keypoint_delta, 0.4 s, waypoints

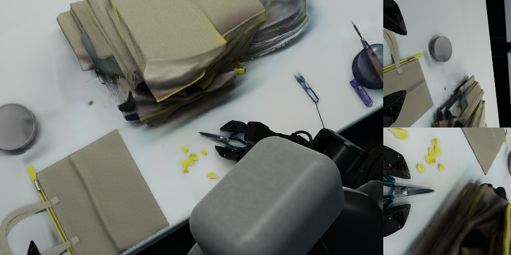R 80 1096 155, -69 69 21, 29 0 96, 45. L -387 893 -95, -8 58 81, 99 -2 12, 92. Camera 1106, 0 99 17, 100 0 0

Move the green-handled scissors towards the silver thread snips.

R497500501502500505500500496
